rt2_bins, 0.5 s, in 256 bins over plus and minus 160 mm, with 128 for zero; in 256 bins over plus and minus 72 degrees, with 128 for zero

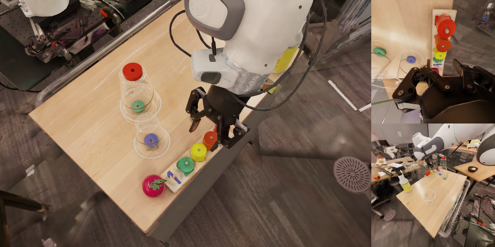R 779 -68 87, -4 -39 -92, 100 -6 -2, 62. Camera 897 -267 601, -30 34 -89, 74 67 1

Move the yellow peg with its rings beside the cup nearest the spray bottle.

0 128 127 124 128 128 128 73
